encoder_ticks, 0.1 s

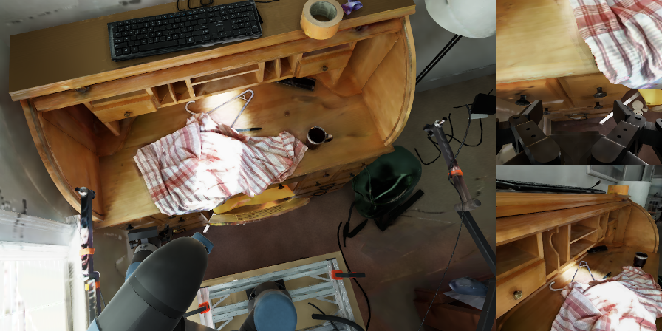R joints -141 -56 137 -202 -112 40, 362 347 188, 60 1 -80, -9 -99 -8, 84. Camera 153 36 1260, 32 -9 -94, -26 -96 0
442,1416,3610,-253,775,2499,84

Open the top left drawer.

460,1446,3594,-262,774,2517,85
